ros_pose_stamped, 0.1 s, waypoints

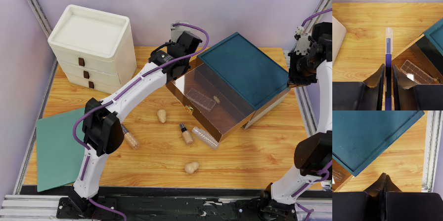R 363 -370 267, 48 -3 -88, -6 -100 0, 0. L 487 1 240, 85 0 -53, 0 -100 1, 10. Camera -155 30 960, 51 1 -86, 2 -100 0
right_pose: {position: {x: 0.3628, y: -0.3703, z: 0.2668}, orientation: {x: 0.969, y: -0.032, z: 0.246, w: 0.006}}
right_gripper: {position: 0.0000}
left_pose: {position: {x: 0.4873, y: 0.0012, z: 0.2403}, orientation: {x: 0.874, y: 0.003, z: 0.486, w: 0.002}}
left_gripper: {position: 0.0099}

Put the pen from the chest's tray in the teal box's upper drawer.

right_pose: {position: {x: 0.3625, y: -0.3704, z: 0.2673}, orientation: {x: 0.970, y: -0.029, z: 0.243, w: 0.004}}
left_pose: {position: {x: 0.4717, y: -0.0548, z: 0.2140}, orientation: {x: 0.867, y: 0.008, z: 0.498, w: 0.005}}
left_gripper: {position: 0.0032}
